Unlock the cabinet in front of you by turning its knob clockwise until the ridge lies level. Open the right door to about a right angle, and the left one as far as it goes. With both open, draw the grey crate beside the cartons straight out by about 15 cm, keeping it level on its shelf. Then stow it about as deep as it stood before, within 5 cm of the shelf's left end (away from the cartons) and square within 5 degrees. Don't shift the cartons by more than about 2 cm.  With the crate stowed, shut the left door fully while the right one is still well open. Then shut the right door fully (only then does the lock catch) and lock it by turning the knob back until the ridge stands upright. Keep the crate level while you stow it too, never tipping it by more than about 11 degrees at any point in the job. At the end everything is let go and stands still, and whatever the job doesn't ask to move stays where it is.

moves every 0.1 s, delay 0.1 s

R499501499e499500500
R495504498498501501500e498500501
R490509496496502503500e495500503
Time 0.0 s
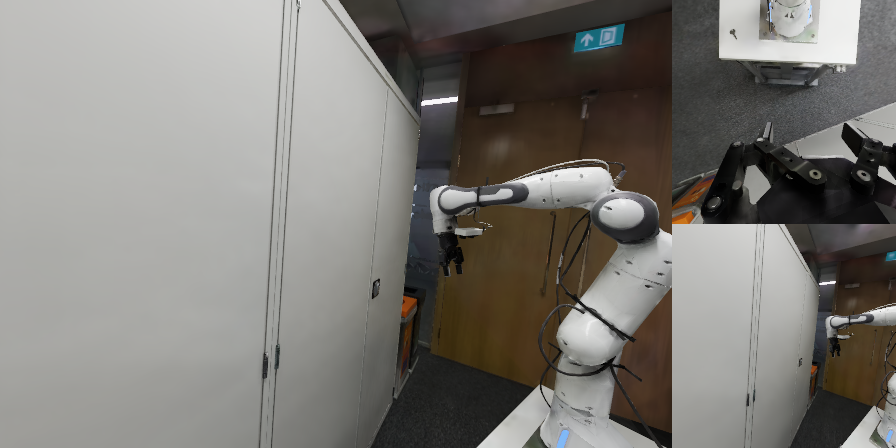C505 R618566482518596478420502440088e679497404

R483515493494503505500e492500505
R476521491491505507500e489499508
R470526490489507509500e486500510
R465530490487510511500e484500512
R460532490486512513500e483500515
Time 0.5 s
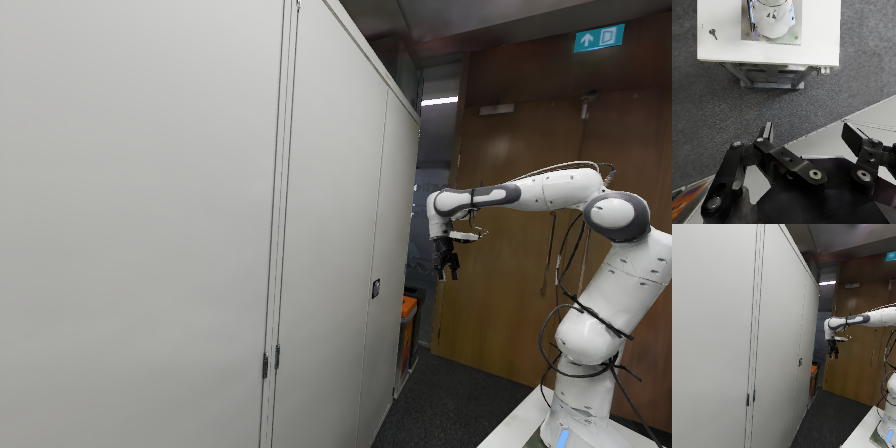C505 R611572478511594468418490443088e676497406

R457533490484514515500e483501517
R453533491483516516500e483501520
R451532493481519517500e483502523
R449530497480522518500e484503526
R448527502479524518500e486504529
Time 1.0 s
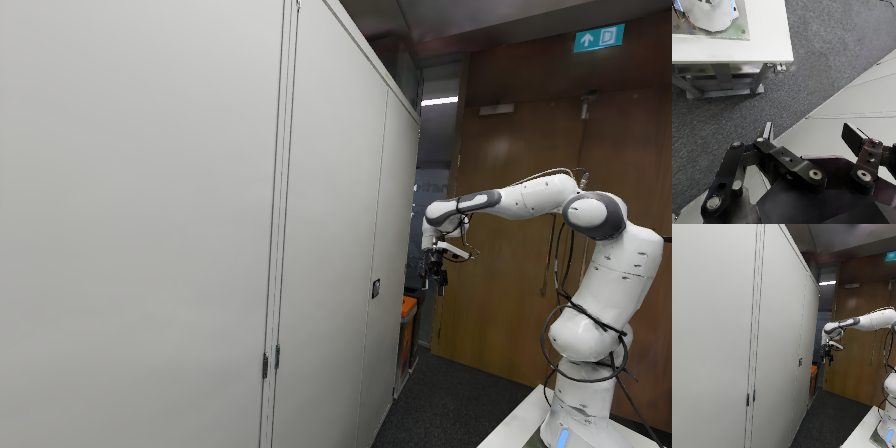C505 R594583474486585449414463463088e670497414

R448523508478527519500e488505531
R449520515477530519500e491506533
R452516523477532519500e494507534
R456514531476534518500e497508535
R462511539476536517500e501509536
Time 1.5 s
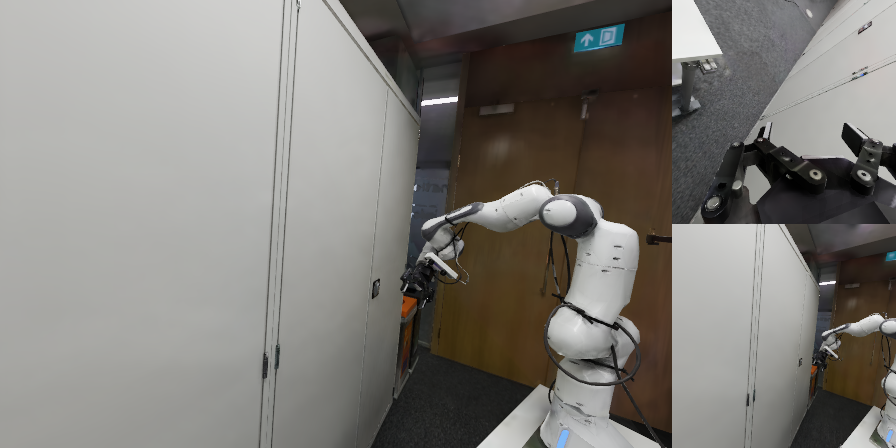C505 R574591477447559439422438507088e666499426

R469509547475538517500e506509536
R476508553474539516500e511510536
R484507558474540515500e514511535
R491509561473540514500e517512534
R499510563473539513500e519512532
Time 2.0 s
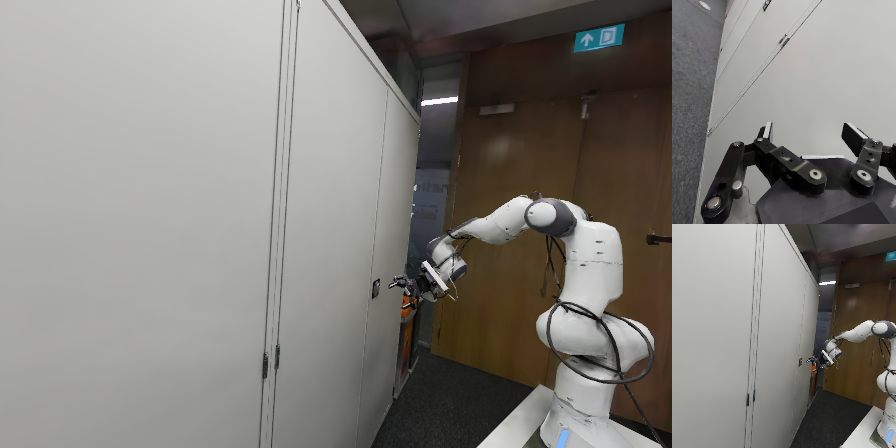C505 R563594496412526460454434559088e668503439

R507512563473538512500e522513530
R513514562473537511500e524513528
R519515559473535511500e526513525
R524516554473533510500e527513523
R527517549474531510500e527512520
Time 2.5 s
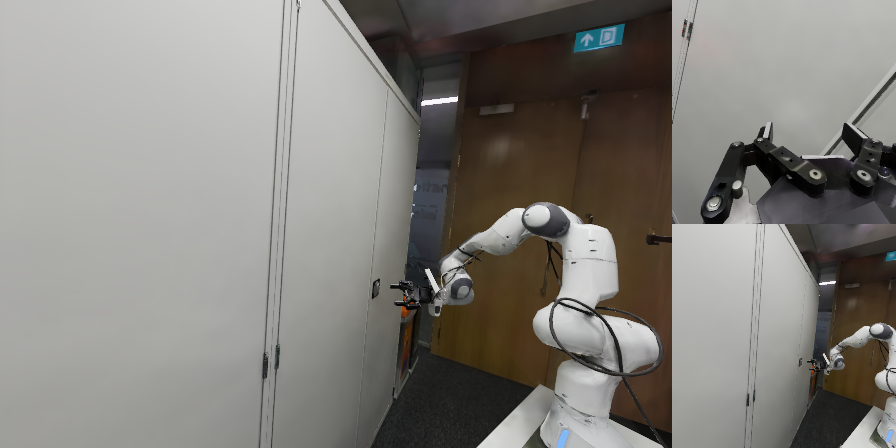C505 R567598519400504502500456590088e676507450

R529518543475529509500e527512517
R529517537477526508500e526511514
R528517531478524507500e525510511
R526515526480521507500e523509509
R523513520483518506500e521508507
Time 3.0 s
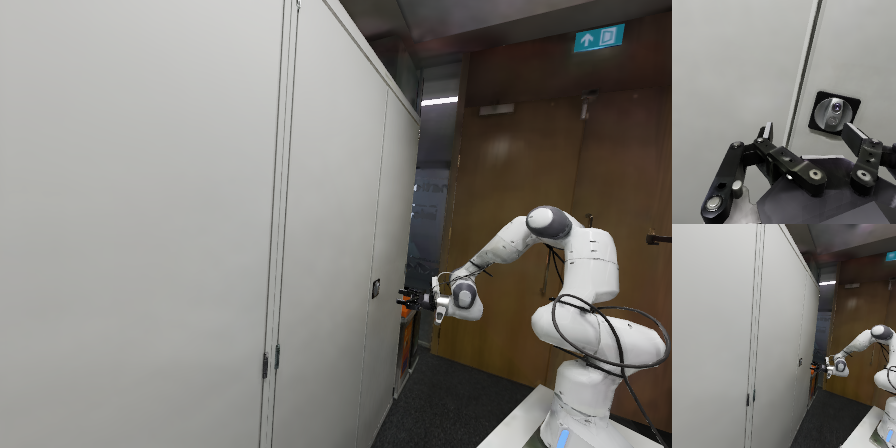C505 R577604534407498536536484592088e685511455

R520512515486514505500e517506505
R516509511489511504500e514505503
R512507507492508502500e510503501
R507504504494505501500e507501500
R505502502496503500500
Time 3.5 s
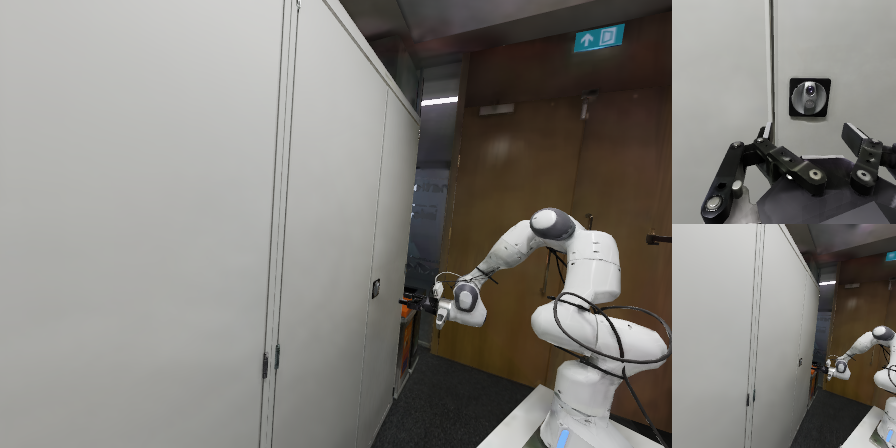C505 R583608539413499550550500587088e690514457

R504501501498502500500
R504501501
R504501501
R503501500
R502501499
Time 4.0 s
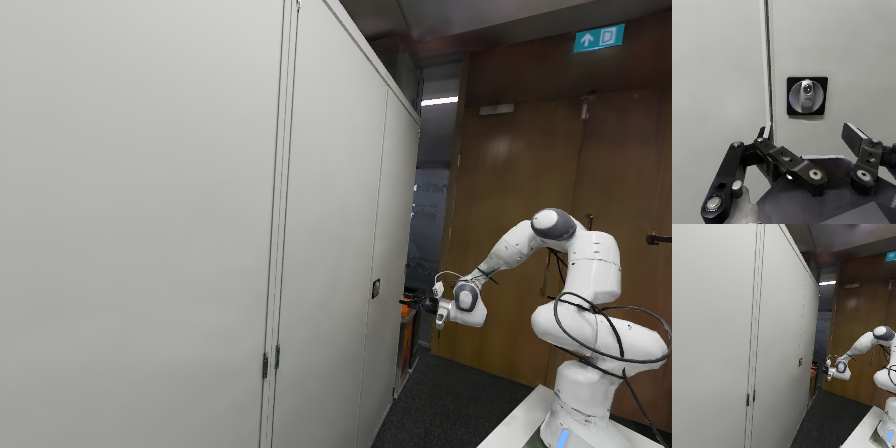C505 R583608540414500551551501586088e691514458

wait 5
R498499502
R495499504
R494499506
R492499507500500500494
R490500509500500500494
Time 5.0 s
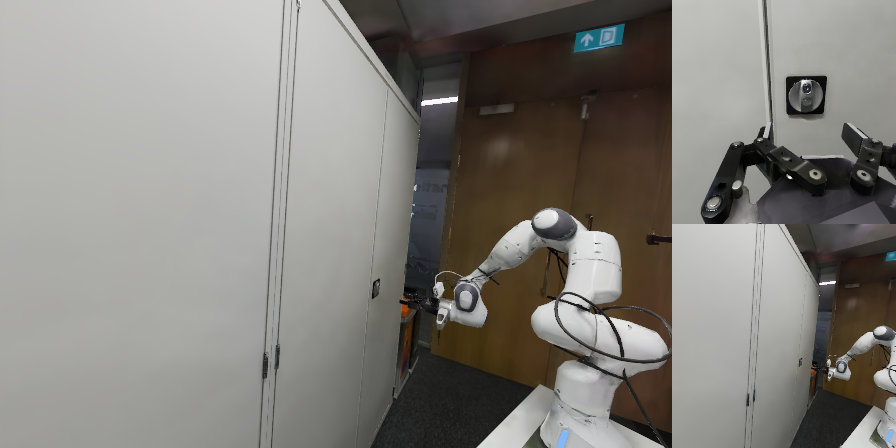C505 R584608540414500552552502586087e691514457

R488500509
R487500510
R487501511
R488501511
R488502511501500499495
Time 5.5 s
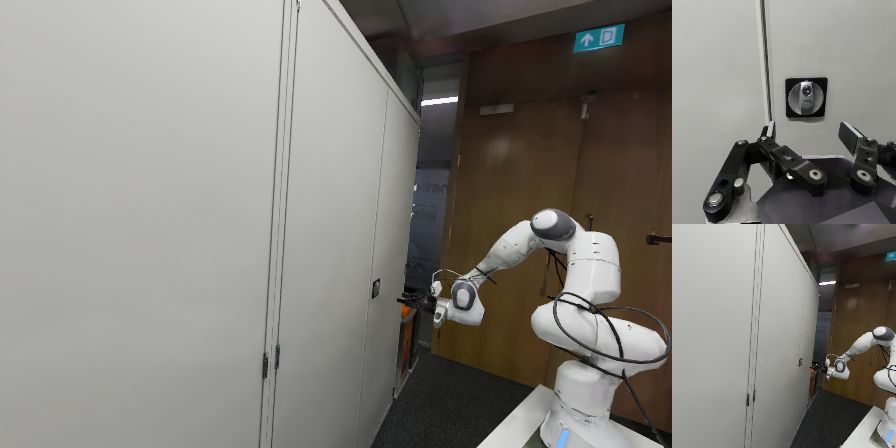C505 R581607541414500552552503586082e691515459

R488503511501500499495
R489503511
R489503511
R489504512
R490504512
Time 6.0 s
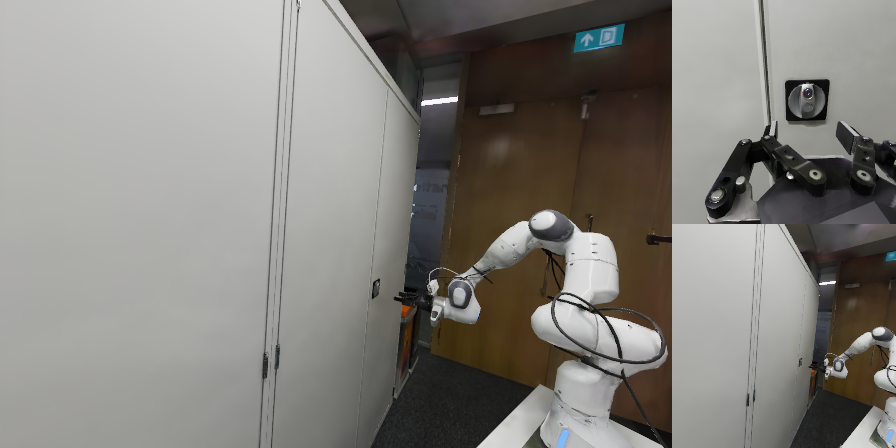C505 R578607543414500551551503586077e691516461

R489504512501500499494
R489504512501500499494
R489504511
R489504512
R489505512
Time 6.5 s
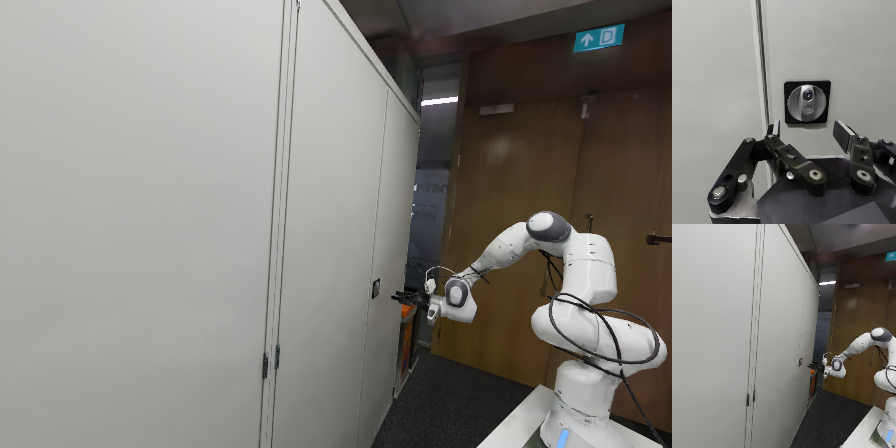C505 R576606545414500551551503586070e690518463

R489505512
R489505512501500499495
R489505512501500499495
R490505511
R489505511
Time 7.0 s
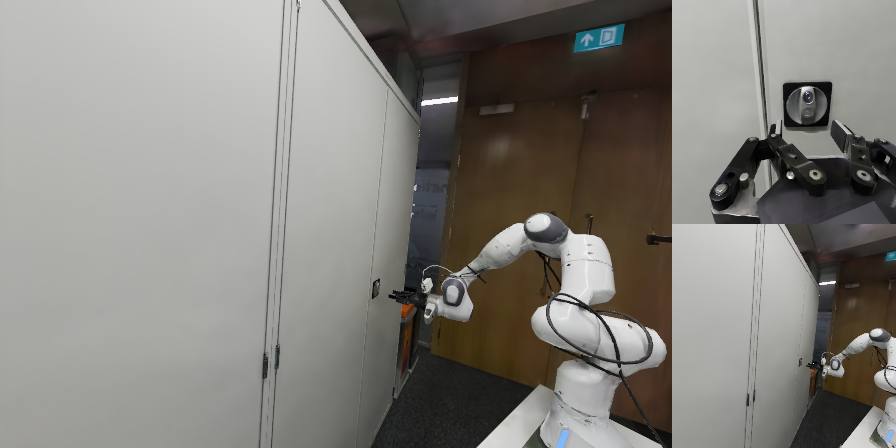C505 R573606548414500551551503586065e689519465

R489505512
R489505511
R489505512501500499495
R489505512501500499495
R490505512
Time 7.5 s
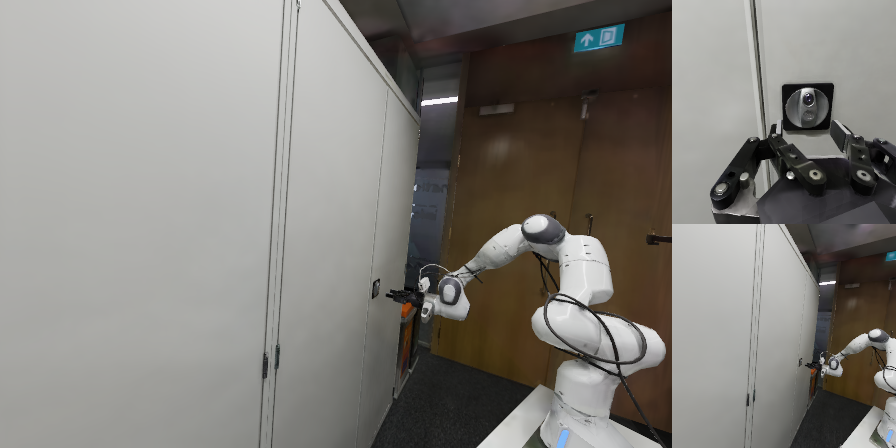C505 R571606550414500551551503586062e688521466

R489505512
R489505511
R489505511
R489506511501501498494
R489506512501501498494
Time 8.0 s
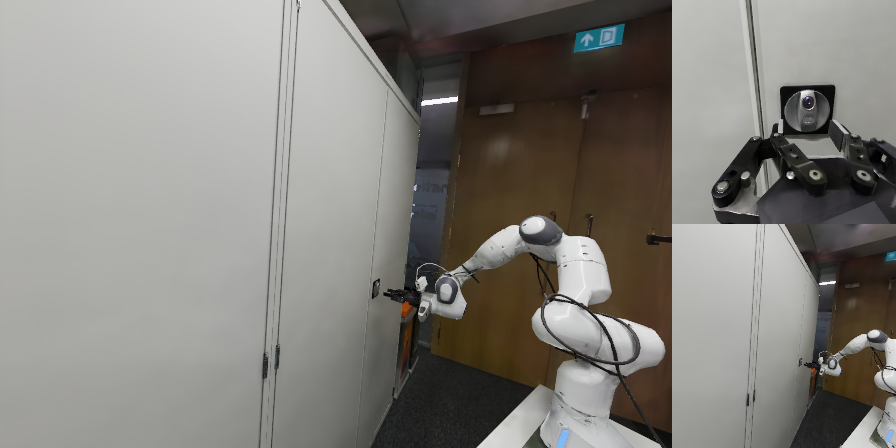C505 R568606552414499551551503586060e687523468

R489506511
R489505511
R489506511
R489506511
R488506511
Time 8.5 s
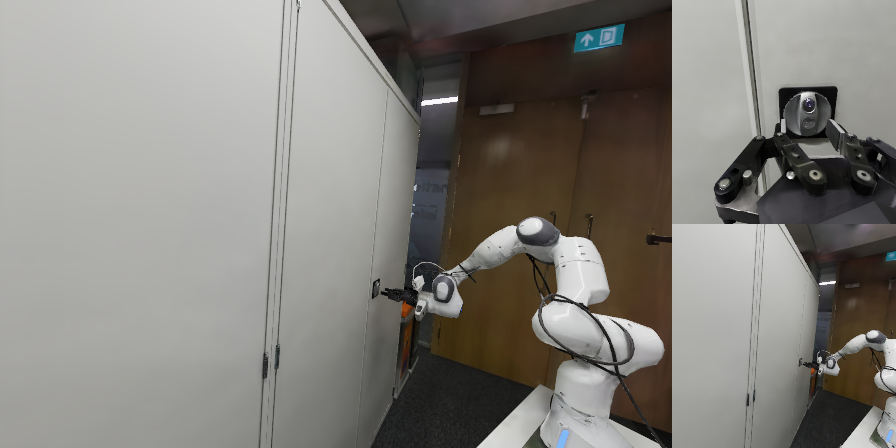C505 R566606554414500551551503586054e686524470

R488506511
R489506510
R489506510
R489507510
R490507510
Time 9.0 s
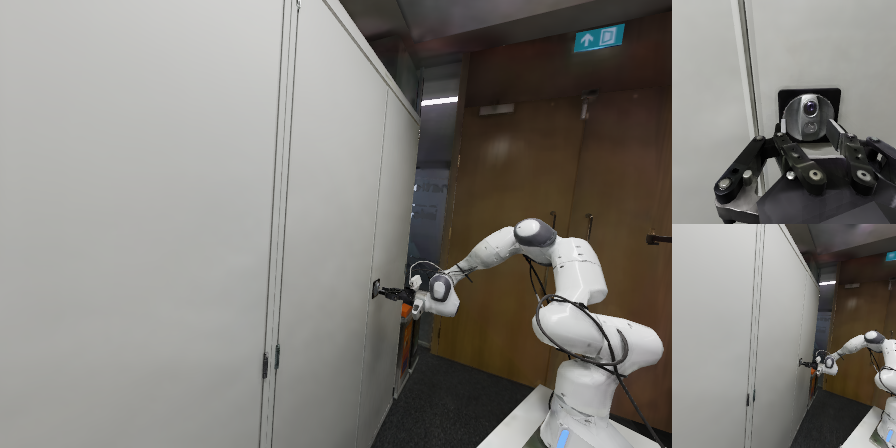C505 R563606556414500551551503586054e685526471

R490507509
R490506509
R491506509
R491506509
R491507509
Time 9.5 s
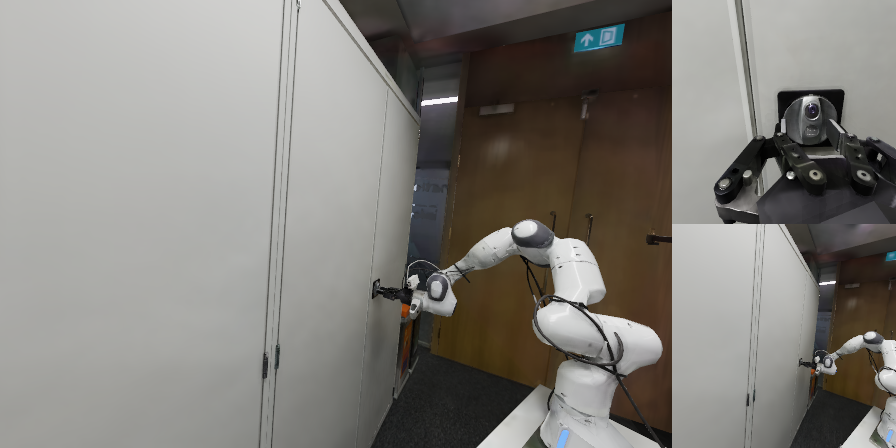C505 R561606557414500551551503586054e683527472

R491507509
R490507509
R490507508
R490506508
R488506509
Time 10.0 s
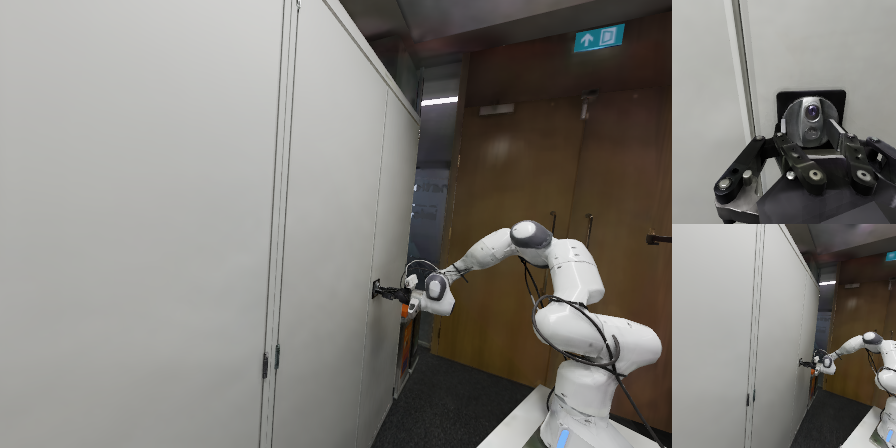C505 R559606558414500551551503586055e683528473

R487506510
R500500500500500500500
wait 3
R503500499
R506499499501500499500
R509499498
R508499498
R506498497501500499495
R502498497501499499495
R501497496502499499460
R501497496502499499460
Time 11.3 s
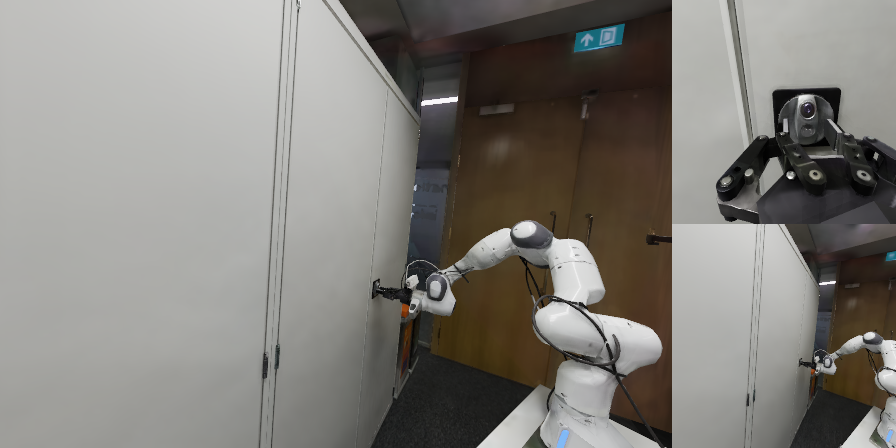C505 R561607559415500552552504585047e683528473

R501497496502499499460
R501497496502499499465
R500497495502499499472
R500497495502499499472
R500497495502499499471
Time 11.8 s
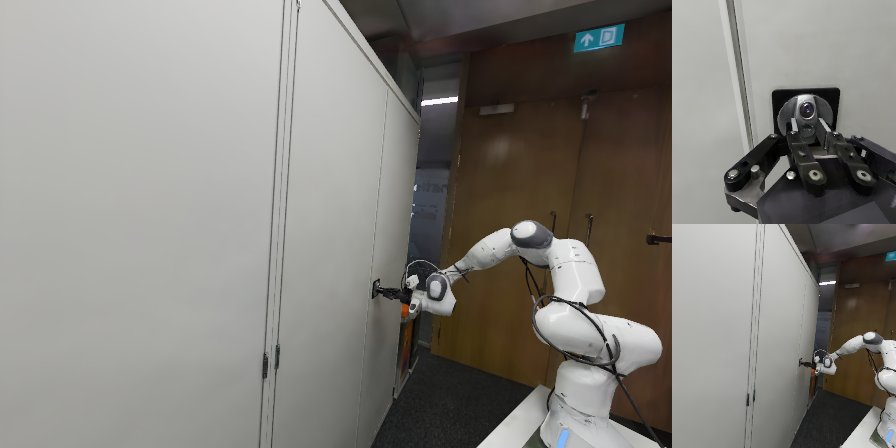C505 R561607559415500552552504585029e683528473

R500497496
R499497496
R498497497
R497497497
R496497498498499503490
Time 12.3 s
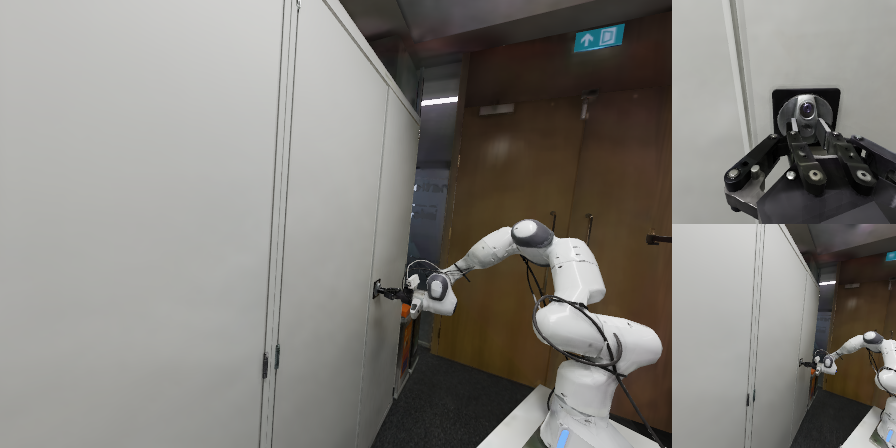C505 R562607558415501552552502585029e683526472

R495497499495499504490
R495497499489499508490
R495497499482499511490
R495497499471499518490
R495497499462499523490
R495497499453499529490
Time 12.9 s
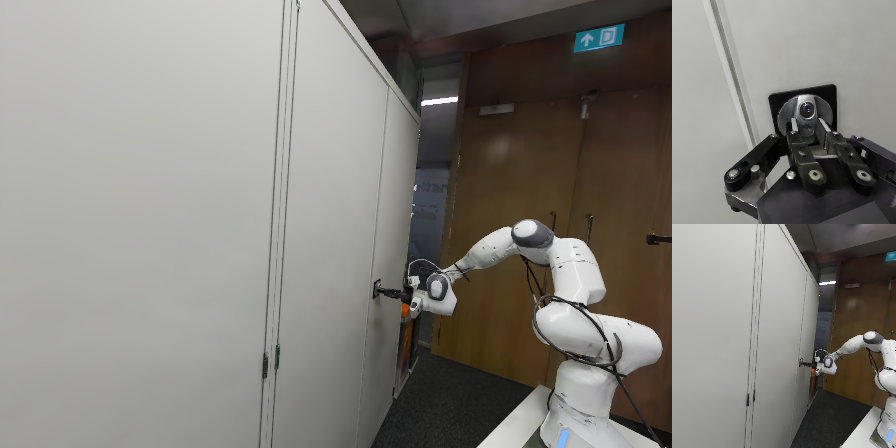C505 R562607558415501552551521583029e684527472

R495497499447499532490
R495497500444499534490
R495498500443499535490
R494498501445499534490
R492498502447499533490
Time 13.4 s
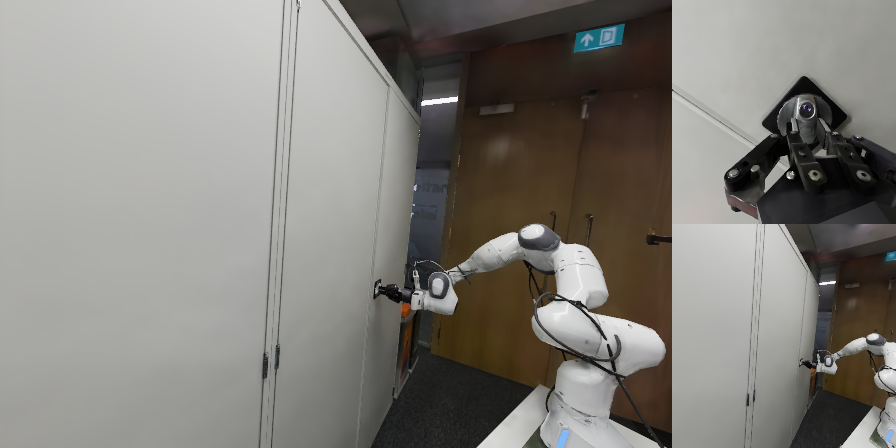C505 R563606557415502553532581549029e692533475

R492498503453499530490
R491499503458499527490
R491499503472499520490
R492499503483498513490
R492499503490498509490
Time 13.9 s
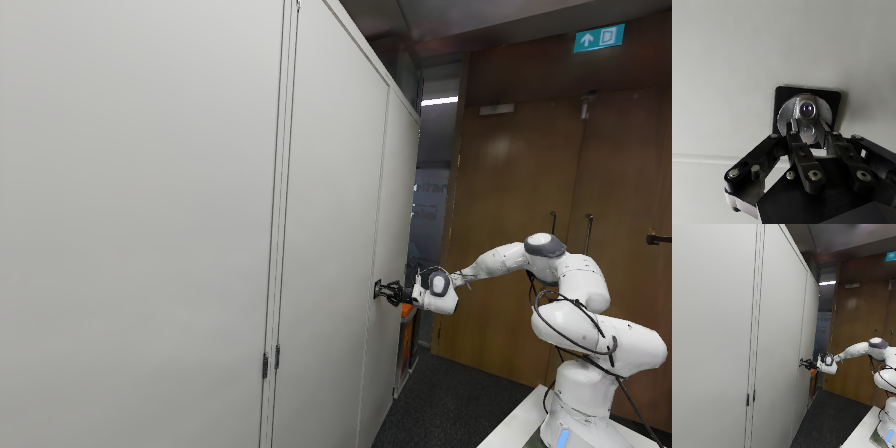C505 R562606557415502553505600505028e700542479

R493500503493498506490
R493500502495498504490
R494500502496498504490
R494500502496498503490
R494500502496498503490
R498500500497497503490
R501500498498496502490
R510500494498494502490
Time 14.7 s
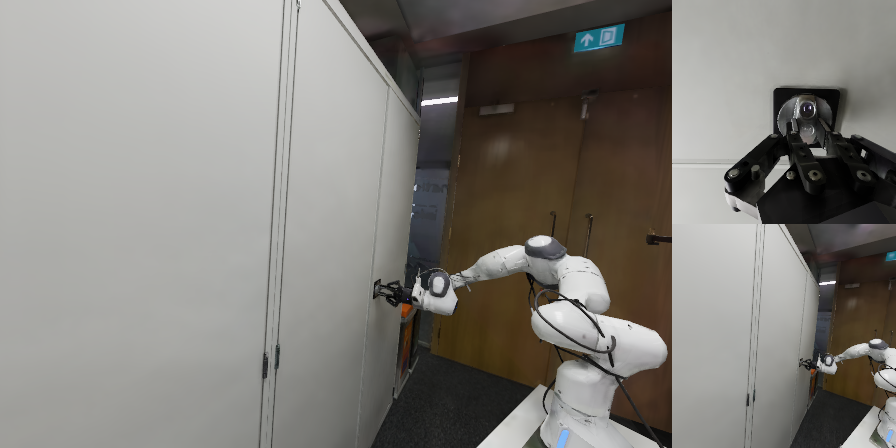C505 R562606557415501553502600502028e702544479

R518500489498493502490
R529500484497491502490
R537500481497490502490
R544500479497489502490
R547500479497489502490
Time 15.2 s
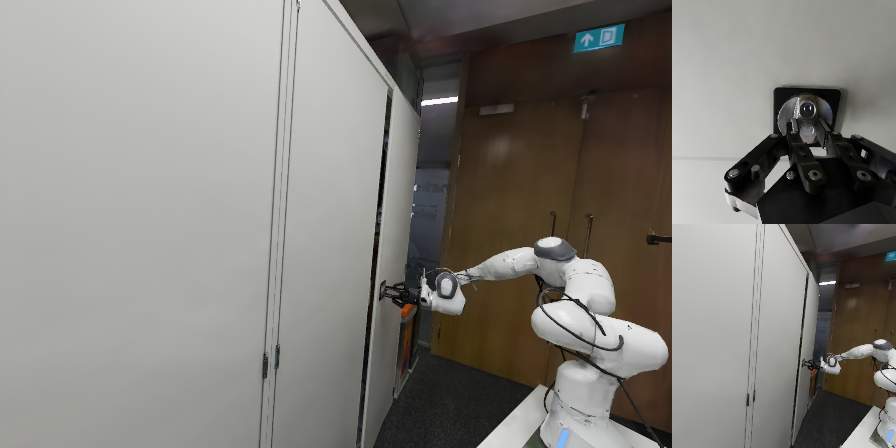C505 R570606553411500545502600503028e710545476

R547500480497490502490
R547500482496490502490
R547499484496490502490
R547499485497490502490
R548499487497490502490
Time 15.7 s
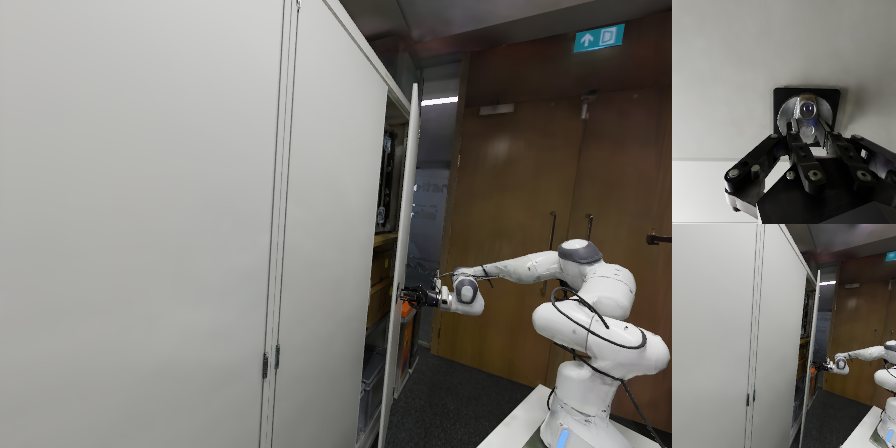C505 R587606546405501532501600502028e724545466

R549499488498490502490
R550499489498490501490
R552499490499489500490
R553499491499489500490
R553499493499489500490
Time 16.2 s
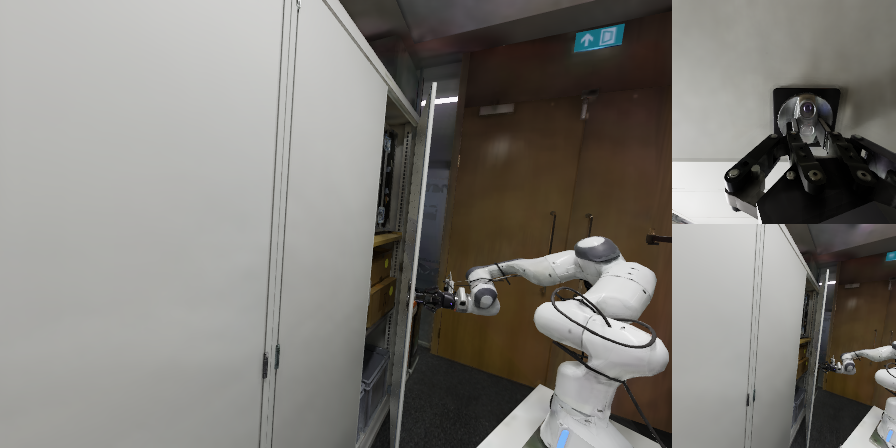C505 R604606541402499520499600500028e731540456

R553499495499489499490
R553499496500489499490
R552499497500489499490
R553499499501488499490
R553499501501488499490
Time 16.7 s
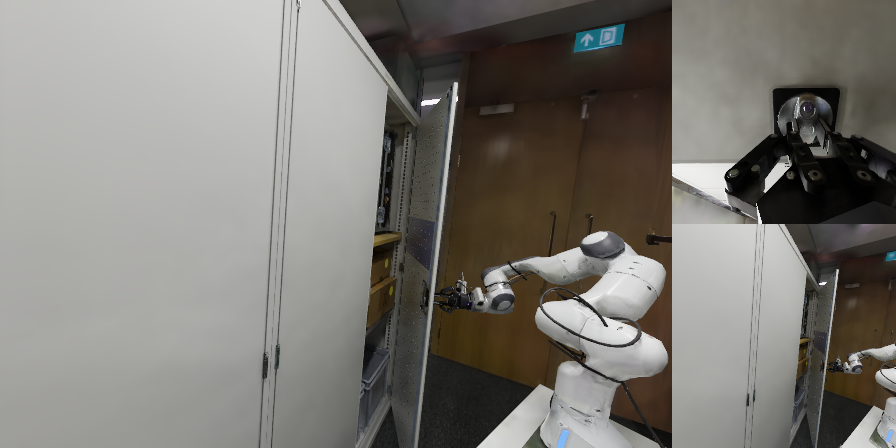C505 R623606539400499508499600499028e733535450

R553499502501488500490
R554499504501488500490
R554499505502488500490
R554499507502488500490
R552499508502488500490
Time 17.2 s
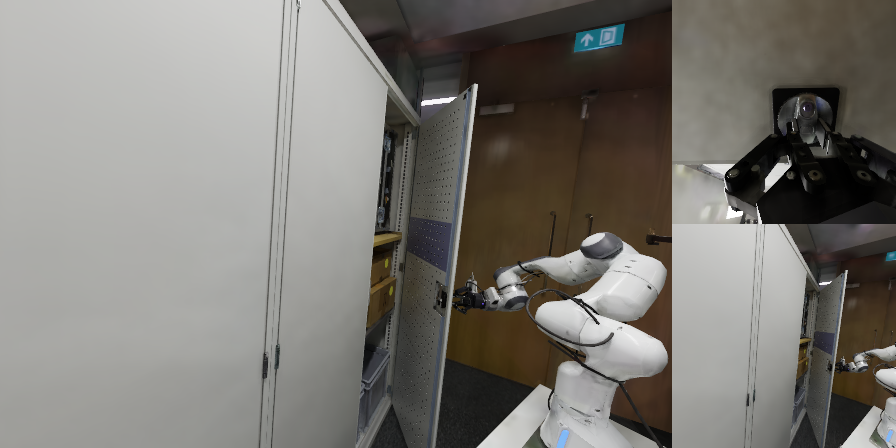C505 R641606539400500495500600498028e734535449

R550498509502488501490
R542498509501489502490
R535498508501490503490
R523498507501493504514
R515498505501495504514
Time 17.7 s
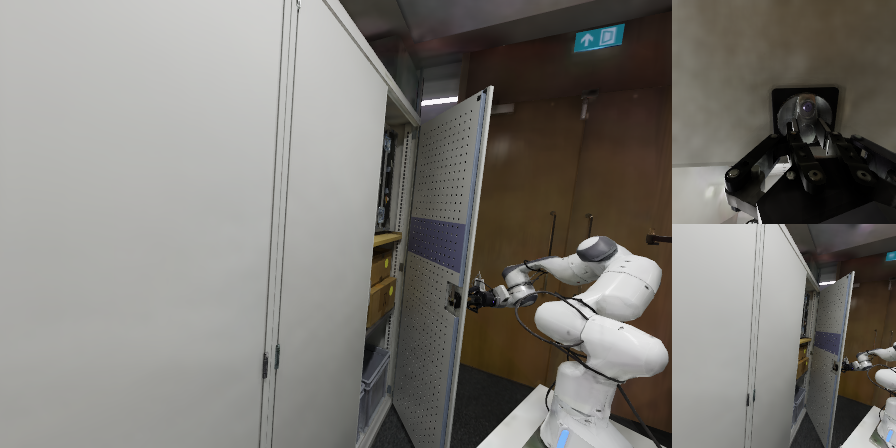C505 R655606540401503485503600498028e734538451

R509498504501496504514
R507502509502499503507
R507505514
R508506516503502501500
R508505516502502501500
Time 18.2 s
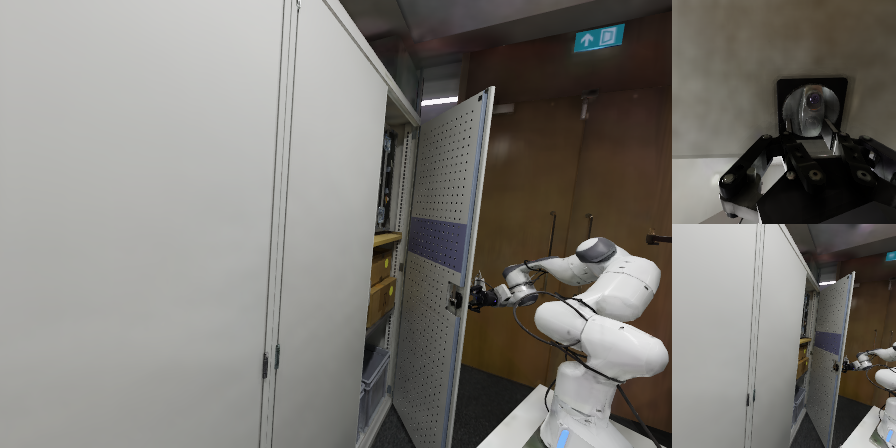C505 R656605538402501479501600498042e735539452

R507504513502502502500
R504504509
R502503505
R500501502
R514500500
